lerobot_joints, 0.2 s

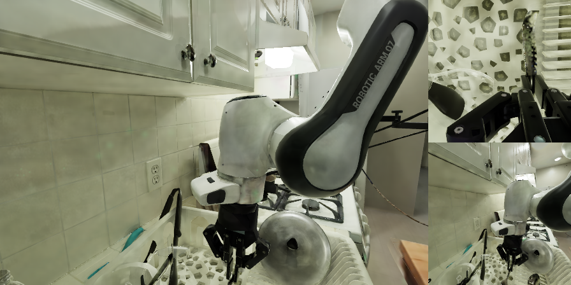R joints 23 17 -2 -133 -4 155 -69, 509 191 75, 7 0 -100, -99 -8 -7, 12. Camera 362 529 401, 47 -87 -17, -88 -48 -2
{"j1.pos": 23.0, "j2.pos": 17.2, "j3.pos": -2.3, "j4.pos": -132.6, "j5.pos": -3.7, "j6.pos": 154.7, "j7.pos": -69.0, "grip.pos": 14}

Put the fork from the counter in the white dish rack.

{"j1.pos": 22.4, "j2.pos": 21.5, "j3.pos": -1.9, "j4.pos": -130.0, "j5.pos": -3.3, "j6.pos": 156.8, "j7.pos": -70.3, "grip.pos": 0}
